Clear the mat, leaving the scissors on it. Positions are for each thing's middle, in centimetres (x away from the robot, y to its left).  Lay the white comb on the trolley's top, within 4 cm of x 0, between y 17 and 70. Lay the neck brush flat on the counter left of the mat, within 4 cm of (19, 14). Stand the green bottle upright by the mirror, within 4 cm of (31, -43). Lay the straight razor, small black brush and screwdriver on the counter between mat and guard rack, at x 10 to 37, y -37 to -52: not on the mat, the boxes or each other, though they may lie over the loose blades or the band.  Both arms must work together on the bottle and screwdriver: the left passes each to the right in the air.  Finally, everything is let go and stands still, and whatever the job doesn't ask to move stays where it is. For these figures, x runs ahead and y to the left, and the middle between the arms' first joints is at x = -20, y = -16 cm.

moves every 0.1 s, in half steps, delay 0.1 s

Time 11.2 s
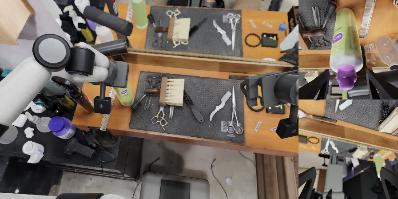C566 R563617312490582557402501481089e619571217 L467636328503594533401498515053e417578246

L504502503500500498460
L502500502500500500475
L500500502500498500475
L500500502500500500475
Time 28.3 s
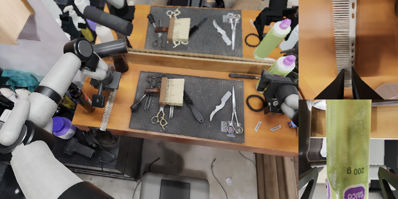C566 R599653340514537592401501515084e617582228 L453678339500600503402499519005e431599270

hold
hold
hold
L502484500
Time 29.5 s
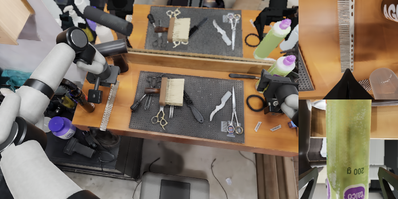C566 R599653340514537592401501515084e617582228 L453668338499600502402499519000e432591270

hold
hold
L500504502500500500540
L500510502500500500540
L500514502500500500537
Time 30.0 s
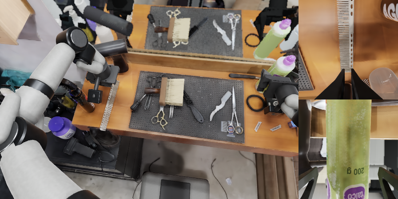C566 R599653340514537592401501515084e617582228 L453667339499600503402499519019e432592270

L502516500500500498516
L503522496
L501520496e508496503
L504516498e511492505
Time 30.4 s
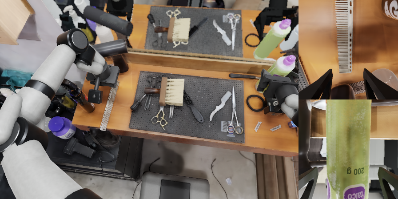C566 R599653340514537592401501515084e617582228 L452670339500600503402499518045e432593270

L504514499
L503508506
L502514500
L502516500
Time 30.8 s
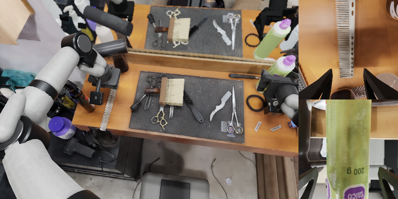C566 R599653340514537592401501515084e617582228 L453672339500600503402499519045e433592270

L502518498
L504520498
L502520500e509500505
L502518498e509498505
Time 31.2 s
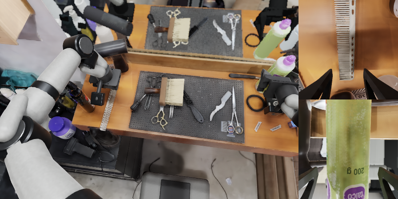C566 R599653340514537592401501515084e617582228 L453675340500600504402499519045e433593271

L501518494
L502512502
L502516500
L502512500
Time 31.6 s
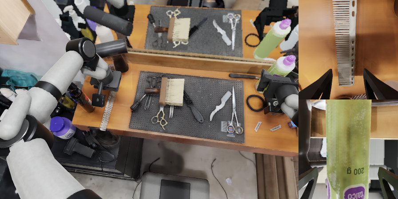C566 R599653340514537592401501515084e617582228 L453677340500600503402499519045e434594271

L501514496
L502512498
L502512498
L502512498e509496505
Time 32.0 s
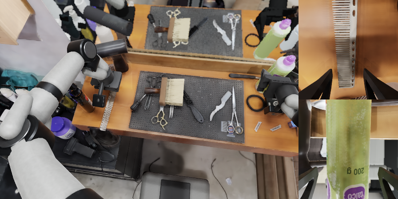C566 R599653340514537592401501515084e617582228 L453679340500600503402499519045e434594271

L502512498e509494505
L499510496
L502502504
L500506500
